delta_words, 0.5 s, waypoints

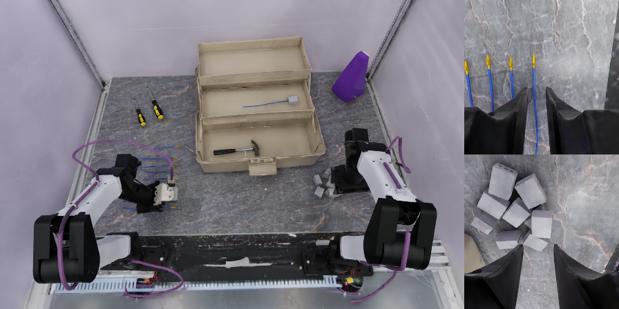R 315 872 382, 20 98 8, 4 7 -100, 36. L -251 910 336, 58 81 4, 2 3 -100, 18. Camera 943, -2 86 50, 100 2 0

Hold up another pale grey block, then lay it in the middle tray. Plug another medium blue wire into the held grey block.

R right 5 down 17 near 2 tipnear 1 cw 1 tipright 1 open 1 L down 10 away 5 tipnear 1 cw 1 close 1
